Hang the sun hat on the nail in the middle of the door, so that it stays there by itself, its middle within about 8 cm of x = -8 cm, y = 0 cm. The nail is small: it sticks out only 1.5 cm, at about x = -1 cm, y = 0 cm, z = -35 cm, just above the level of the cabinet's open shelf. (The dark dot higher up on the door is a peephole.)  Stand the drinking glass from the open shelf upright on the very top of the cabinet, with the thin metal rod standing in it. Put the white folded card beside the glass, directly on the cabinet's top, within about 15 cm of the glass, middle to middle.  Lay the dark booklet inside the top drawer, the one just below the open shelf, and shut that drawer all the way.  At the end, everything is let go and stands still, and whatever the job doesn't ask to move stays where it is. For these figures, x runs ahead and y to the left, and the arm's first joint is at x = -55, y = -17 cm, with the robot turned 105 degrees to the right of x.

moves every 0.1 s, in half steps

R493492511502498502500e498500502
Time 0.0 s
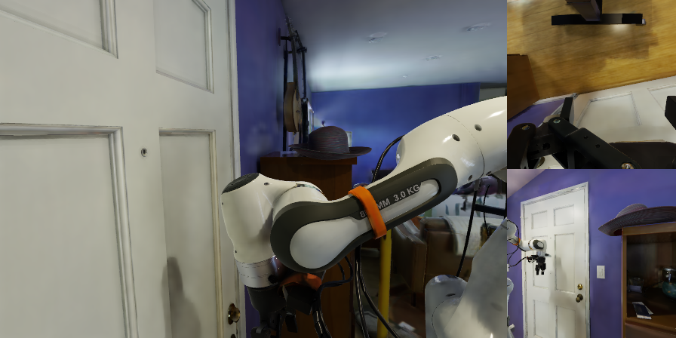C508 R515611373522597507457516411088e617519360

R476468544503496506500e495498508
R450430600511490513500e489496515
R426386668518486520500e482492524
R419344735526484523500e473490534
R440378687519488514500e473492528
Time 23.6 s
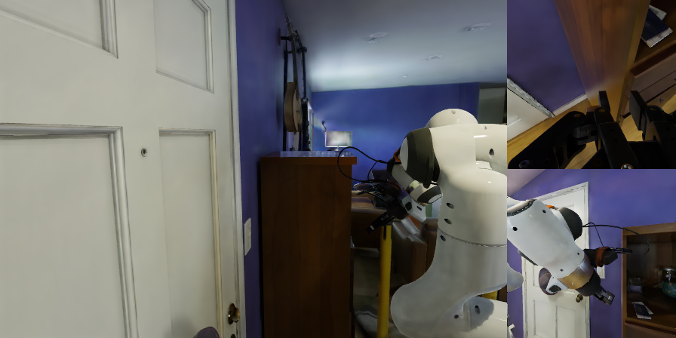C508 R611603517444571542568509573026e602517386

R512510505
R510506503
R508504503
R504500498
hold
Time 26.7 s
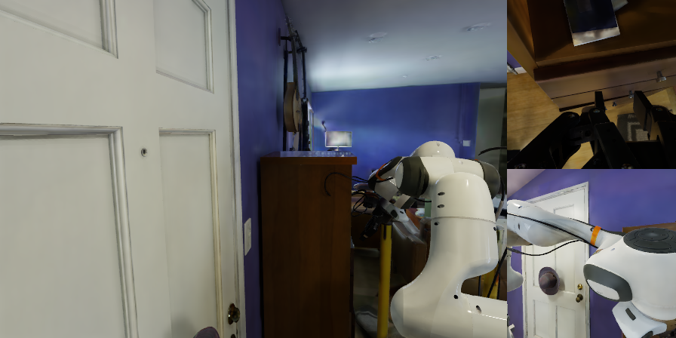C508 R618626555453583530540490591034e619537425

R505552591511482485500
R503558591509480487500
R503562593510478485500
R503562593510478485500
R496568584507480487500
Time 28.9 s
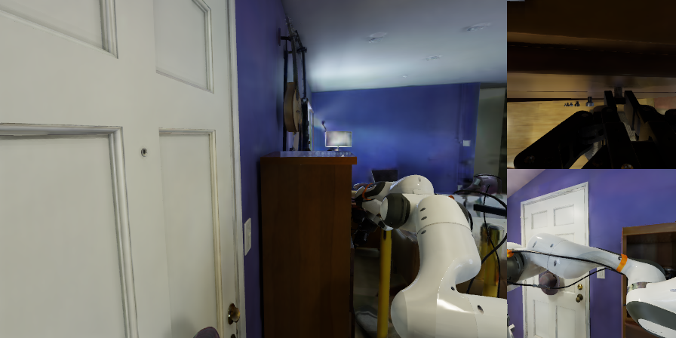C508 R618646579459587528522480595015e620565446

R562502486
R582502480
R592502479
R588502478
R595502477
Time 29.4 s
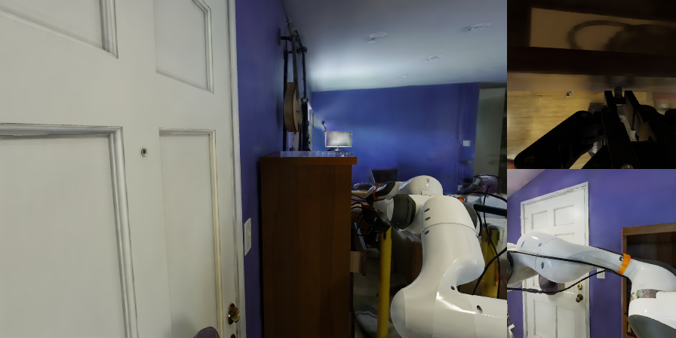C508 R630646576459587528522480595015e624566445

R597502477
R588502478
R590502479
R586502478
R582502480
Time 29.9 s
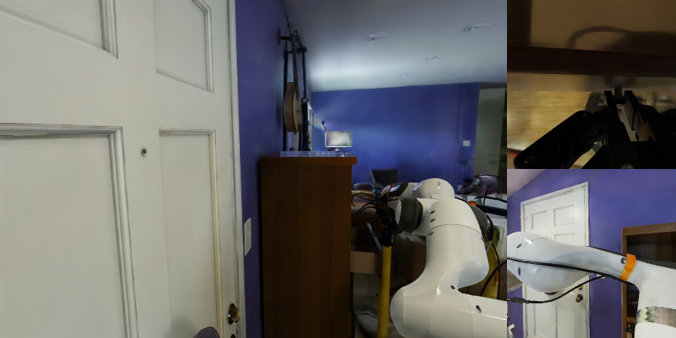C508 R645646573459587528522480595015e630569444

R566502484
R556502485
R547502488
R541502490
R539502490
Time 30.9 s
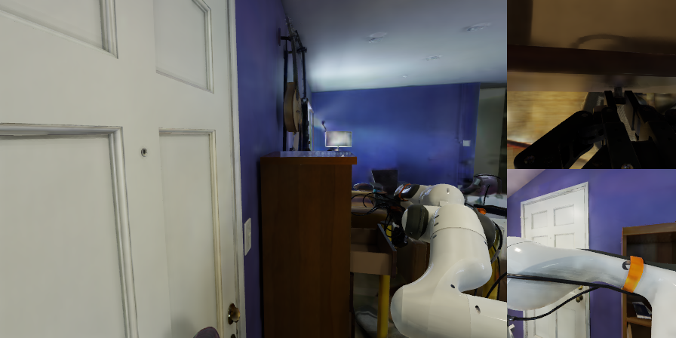C508 R658646570458586528522480596015e635574443

R527502493
R523502494
R518502496
R517502496
R517502496
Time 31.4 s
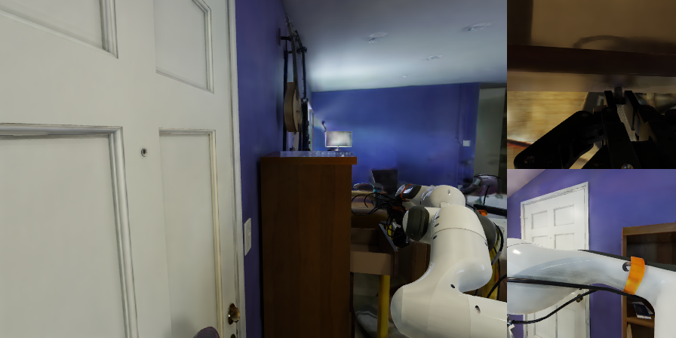C508 R660646569458586528522480596015e636575443

R515502495
R512502497
R506502497
hold
hold
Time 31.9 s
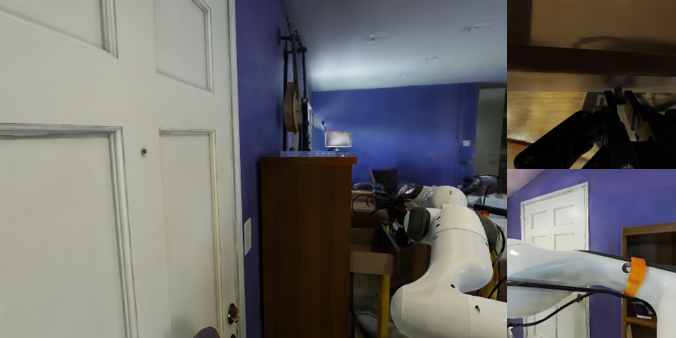C508 R662646569458586528522480595015e637576443

hold
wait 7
R498500500500502500519
R498500500500502500519
R499468490500502500519
R502430484500502500510
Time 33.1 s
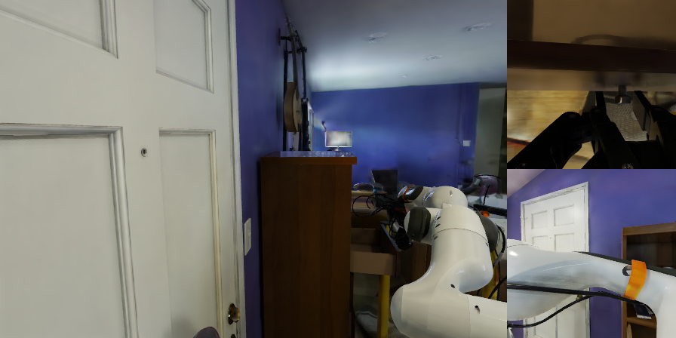C508 R662646568458586528522480595034e637575443

R498378476
R491340465
R450342455495496510540
R410358449492494519540
R388404455492492525540
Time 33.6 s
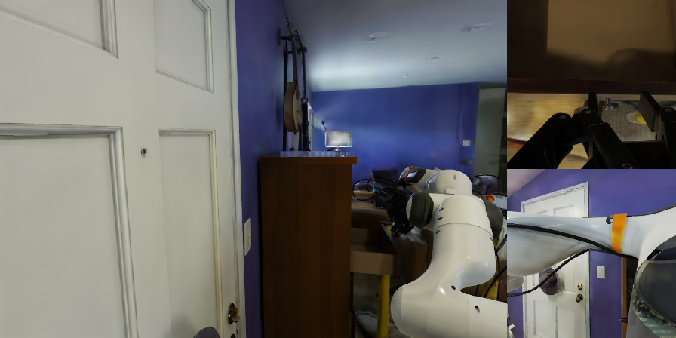C508 R660626565457586528522480595046e636564439

R381444462491492531532
R382468469491492533523
R410478475493494527514
R414476478493496527505
R410468477493496529500
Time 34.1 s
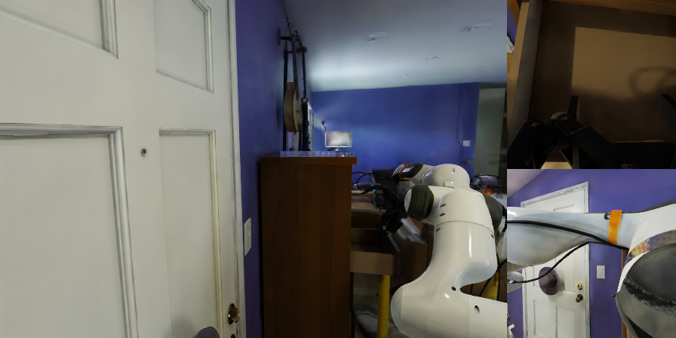C508 R640623562443579521519488597078e633559437

R400462476493494533500
R418460480495496528500
R418460480495496528500
R416458480493496527500
R412458479493496529500
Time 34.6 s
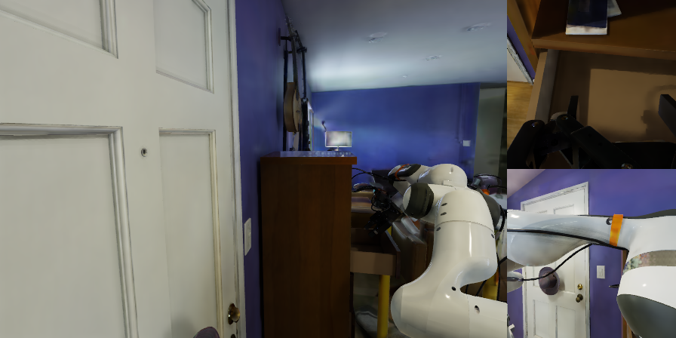C508 R625622560432571516516493598078e632558437

R420460480493496527500
R431462481496496524500
R445462483496498520500
R455462486496498518500
R463462486496500516500
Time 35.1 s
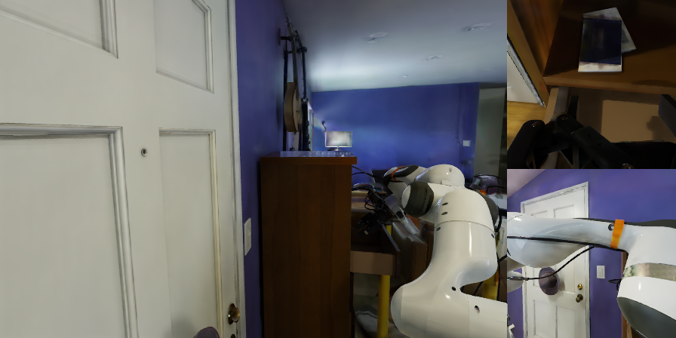C508 R613621559424564512513497599078e631557437

R469462489497500514500
R473462489499500514500
R475462490499500512500
R475462490499500512500
R477462490499500512500
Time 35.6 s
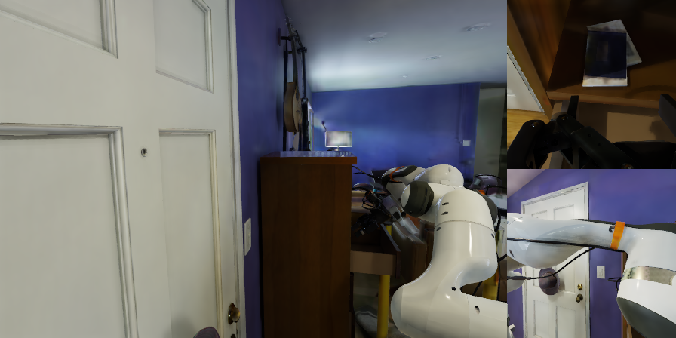C508 R609621558421561511512499599078e631557438

R483464490499500512500
R489464491499500510500
R493464491499500508500
R495464493499502508500
R497464494499502508500
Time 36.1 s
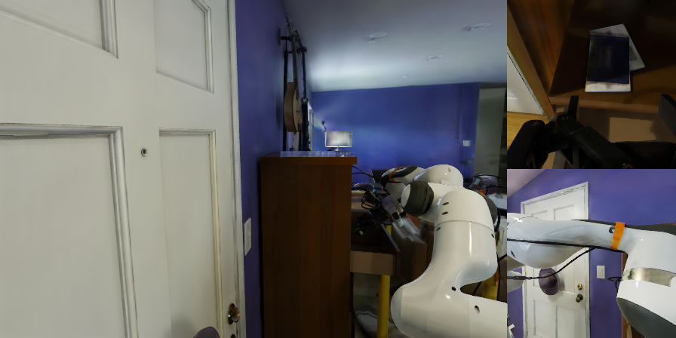C508 R607620558420559510512500599078e630557437

R497464494499502508500
R499470494
R501480494
R500492496
hold
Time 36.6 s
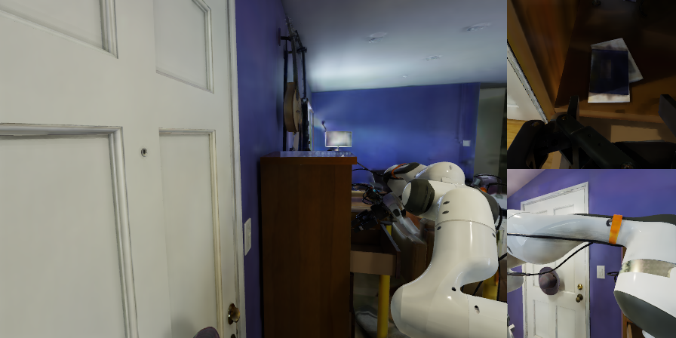C508 R606615557418557510513500599078e630555436

R500506500
R500506502
R500504502
R500502504
R498502504
R498502504
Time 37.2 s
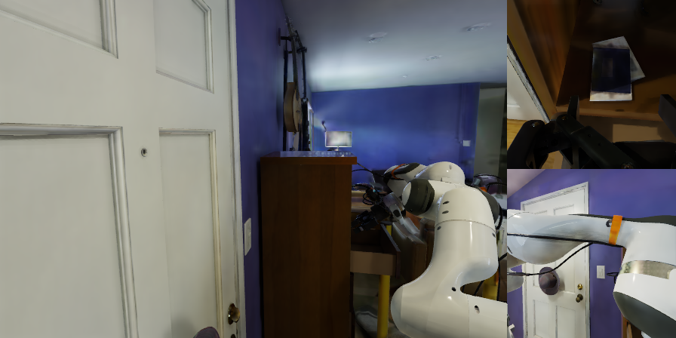C508 R606616556418557510513501599078e630555436

R500500504
R500500504
R502500504
R502500504
R481514506501496492500
R459530508502492484500
R451542509500490482500
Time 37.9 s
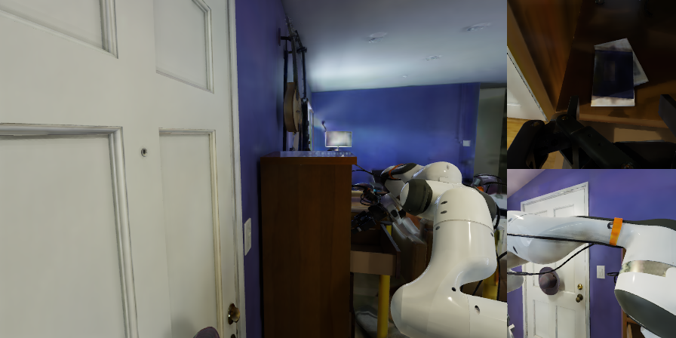C508 R603617556419558508511501599078e629555437

R453550512500492480500
R465552511502494484500
R477556508501498488500
R493546505501500492500
R504536504501500494500
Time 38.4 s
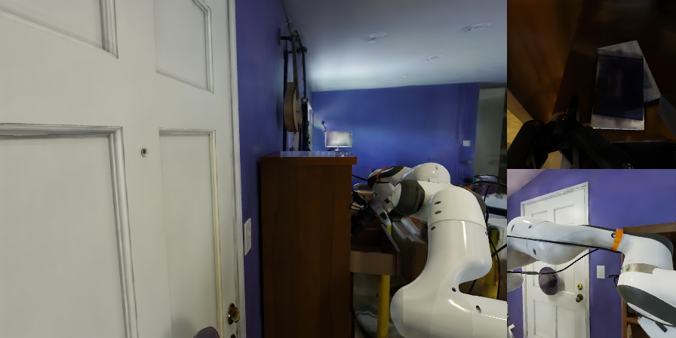C508 R595623557422562505508501600078e625556439

R510526503503500494500
R510520505503500494500
R508518505503500494500
R508516505503498494500
R504516502503498494460
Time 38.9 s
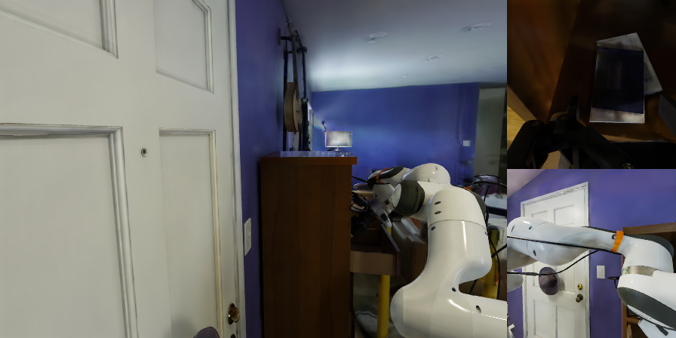C508 R596624557423563506508501600078e625556439

R500512502502498496460
R498506502502500498460
R498504500500500500460
R500502496500500500460
R500504496500500500460
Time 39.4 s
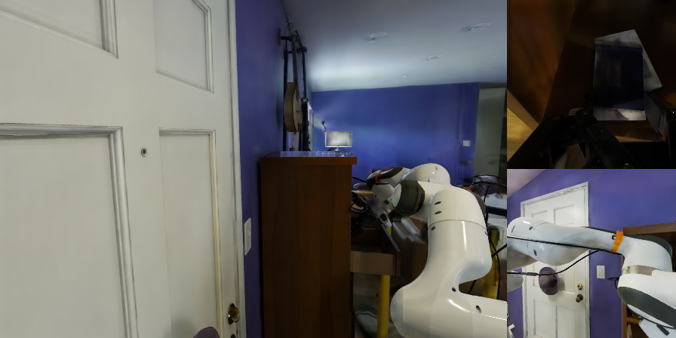C508 R596625558424564506508499600053e625556439

R500504496500500500460
R500504496500500500460
R505490494
R511476493
R517462492
R523446490
R519450490
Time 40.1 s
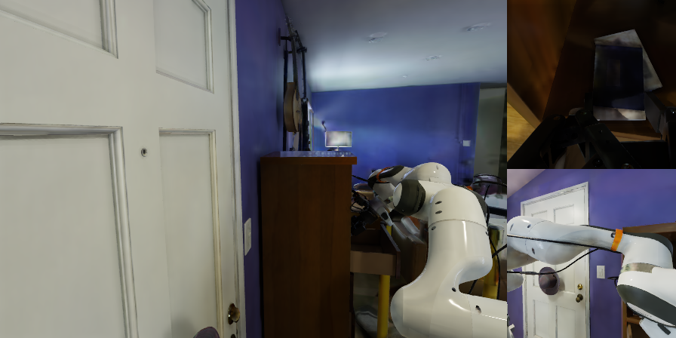C508 R598623559424565508509498600053e625555439

R513458487
R505468486
R501478486494496503490
R501480486494496503490
R503480488494498503490
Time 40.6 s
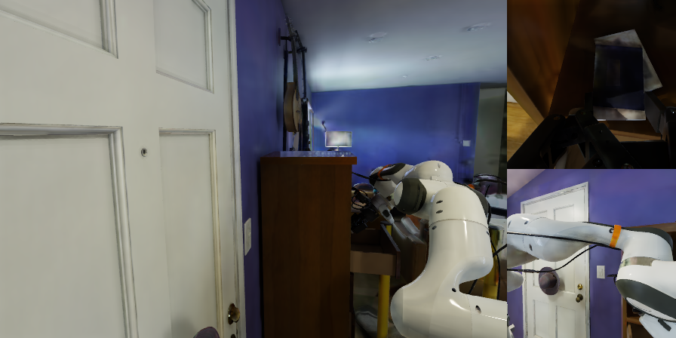C508 R599620558424565507508498600053e625554438

R505482492
R504488496
R502492498
hold
hold
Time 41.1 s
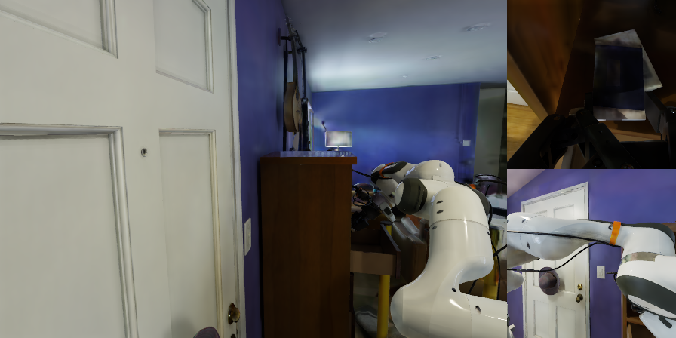C508 R599618557423564506508500600053e626554438

hold
R498504502
R498504502
R498504502
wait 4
R528500505500506496490
R560498506499512494490
R588496508499520490490
R604490510499524490490
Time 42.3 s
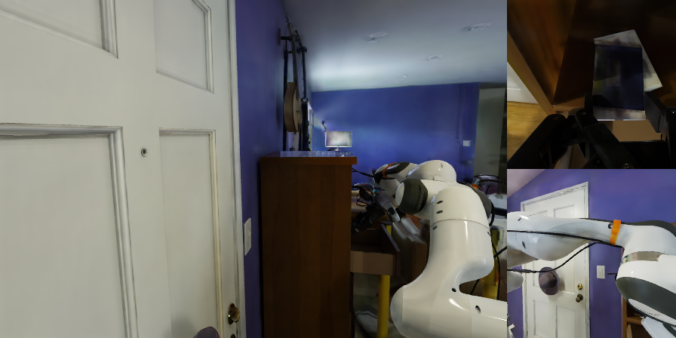C508 R604619557425565508511502599053e626554438

R606488510499524488490
R603488514497528486490
R601492518498532484490
R589494519497532486490
R580502524496536483490
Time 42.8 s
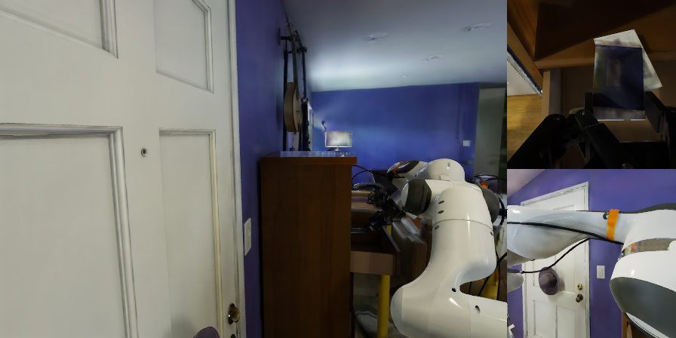C508 R624618559432571518528503596053e630554436

R574510527494540481490
R559522534494544479490
R545532536494546477490
R513552531494540479490
R490568525496532483490
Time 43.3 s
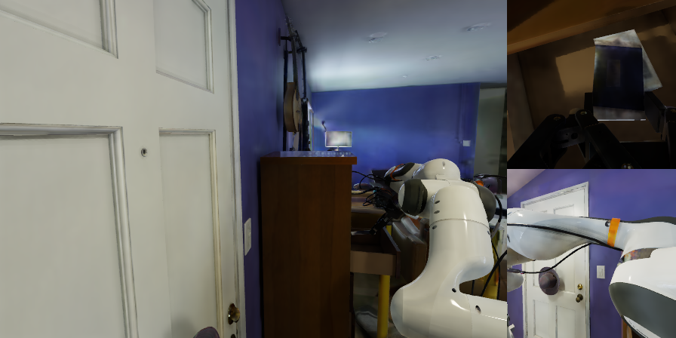C508 R634624568447579531553502585053e627553436

R476572518495524485490
R471576511497518490490
R469578511499514492490
R471576511499512492490
R473576513499510494490
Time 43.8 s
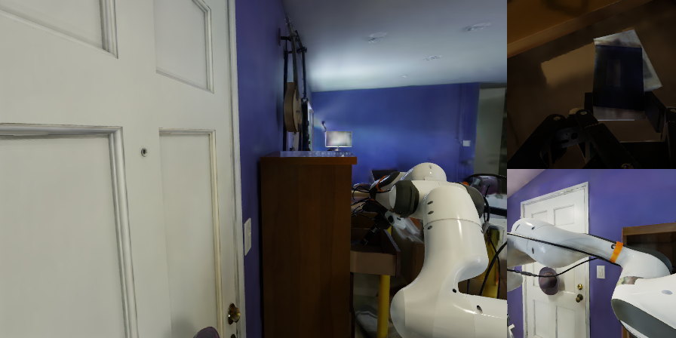C508 R626638572453582534560501580053e623554439

R477570514501510494490
R485552513500508496490
R491542511502506496490
R495534512502506496490
R495530514502506496490
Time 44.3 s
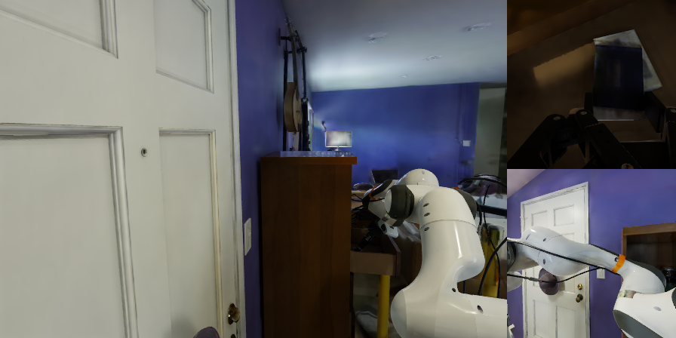C508 R622648574455583534562501579053e621558442

R497520512
R497520512
R499520512
R499522512
R499524514
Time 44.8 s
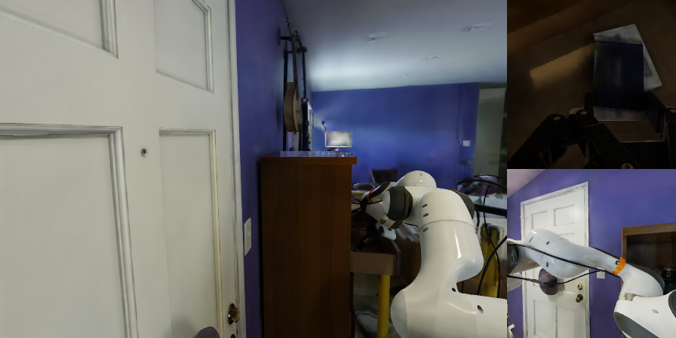C508 R620650574456583534562501578053e620559443

R496524516
R496524518
R498518516
R501514514
R505510513
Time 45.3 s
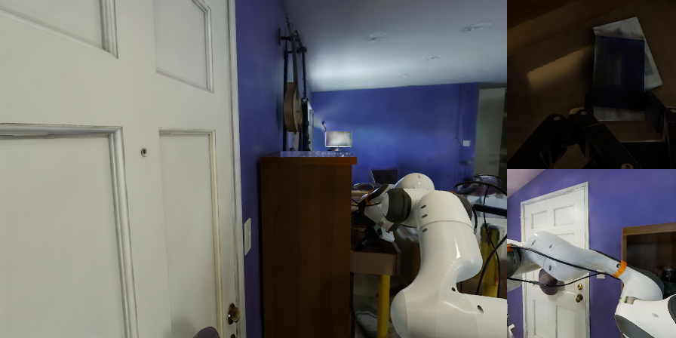C508 R619653575456583534562501578053e620561444

R505506511
R507506511
R507506511
R505506511
R503504506
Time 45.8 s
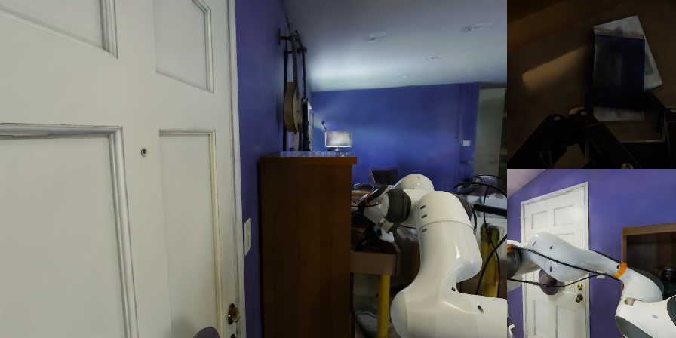C508 R619654576457583535563500578053e620561444

R504502504
hold
hold
hold
hold
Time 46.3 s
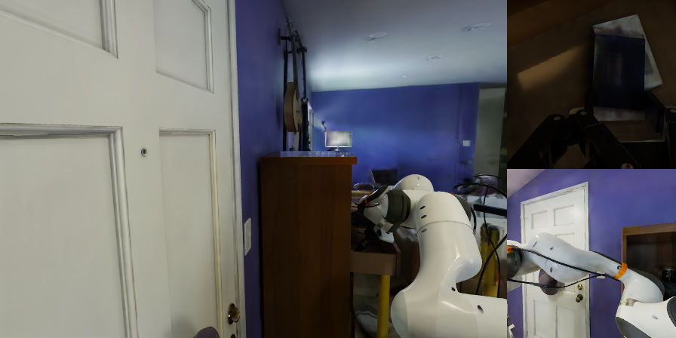C508 R620654577457583536563499577053e619562444

hold
hold
R498496500500500502520
R498496500500500502520
R498496500500500502520
R498498498500498502513
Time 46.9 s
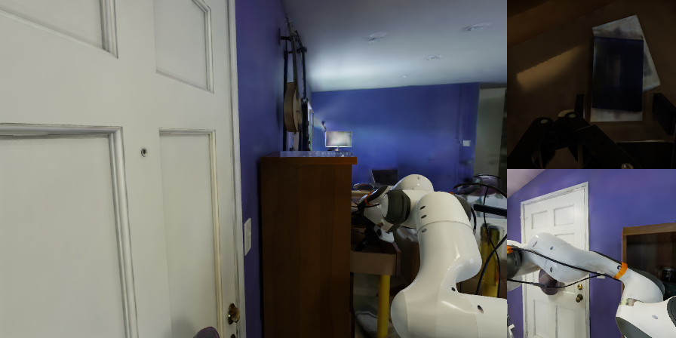C508 R620654577458583536564499577071e620561444

R509468489
R520438480
R548406464500498502460
R570380444498498502460
R589372430498498504460
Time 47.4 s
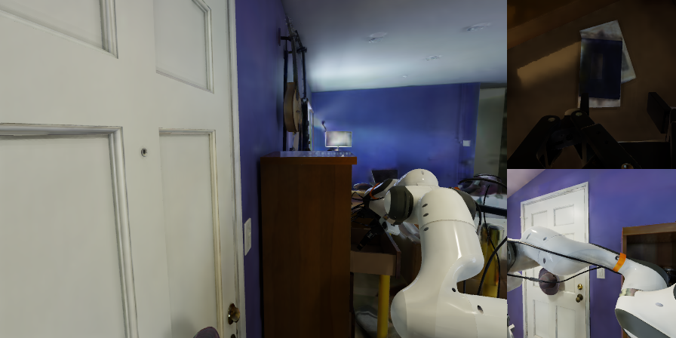C508 R628642576459583538564497576055e621557441

R598376419496498504460
R590404418494498501460
R578430423494496499460
R567450430494496497470
R546472442494496497479
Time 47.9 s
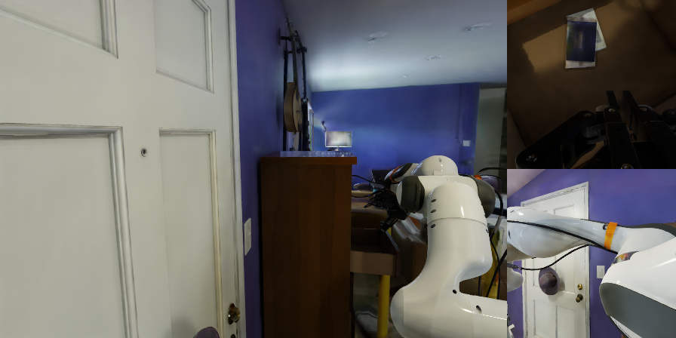C508 R646625568459583539567498574007e626550434

R550482443492496497488
R560486441490498495500
R574484439491500493500
R563484446491500493500
R557510451493498493500
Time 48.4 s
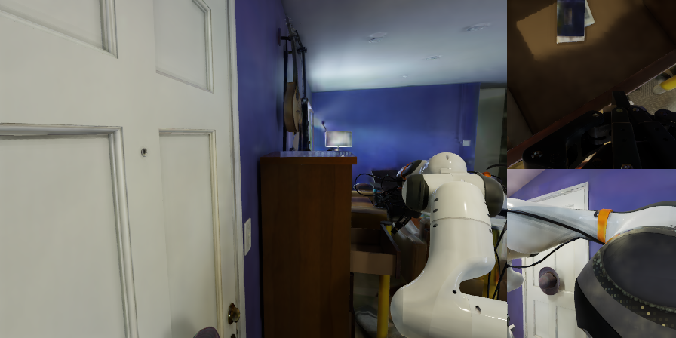C508 R658622562462584538570499572000e629548432

R550538457492496495500
R544554460492496495500
R519568468492494495500
R498574478494494495500
R471556489496494496500
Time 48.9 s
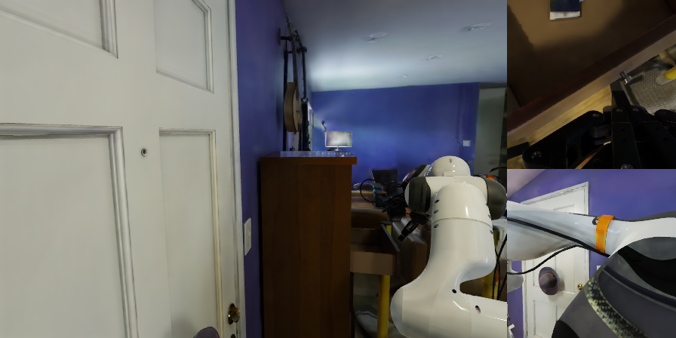C508 R663631559463586536570501571000e631550432

R452536497498494496500
R429518503506490503500
R413508508511488509500
R428504501511490509500
R416500500515488515500
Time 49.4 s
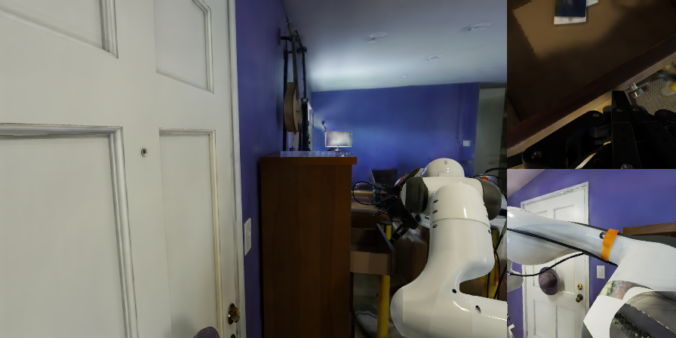C508 R653635562459583537568501573000e629551434

R405498501516486518500
R404496499516484518500
R396496500518484520500
R389496501518484522500
R396494500518484520500
